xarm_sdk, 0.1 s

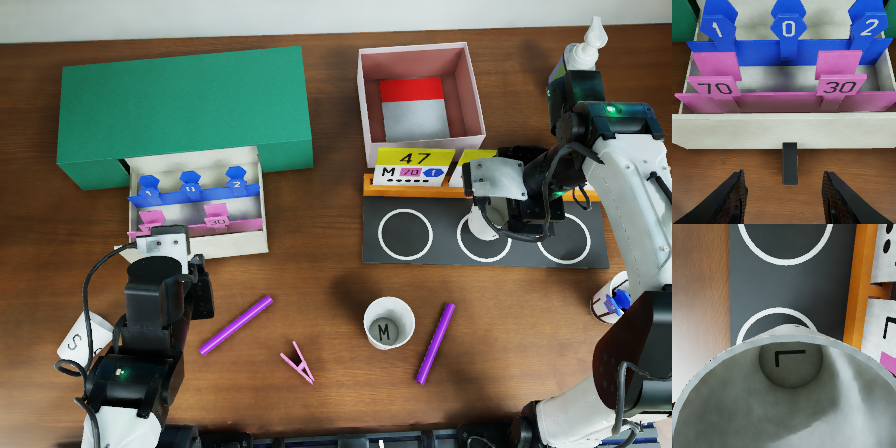R 334 -230 143, 7 23 -97, 100 0 7, 86. L 263 239 128, 74 6 -67, 8 -100 -1, 36. Camera 26 38 897, 35 -2 -93, -4 -100 1
right.set_servo_cartesian([333.7, -230.0, 142.9, 175.7, -13.2, 91.1])
right.set_gripper_position(744)
left.set_servo_cartesian([262.8, 239.0, 128.2, -179.5, -47.6, 4.2])
left.set_gripper_position(312)

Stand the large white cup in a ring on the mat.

right.set_servo_cartesian([331.0, -236.4, 121.1, 177.6, -14.3, 91.7])
right.set_gripper_position(699)
left.set_servo_cartesian([262.6, 239.1, 128.0, -179.5, -47.5, 4.2])
left.set_gripper_position(323)
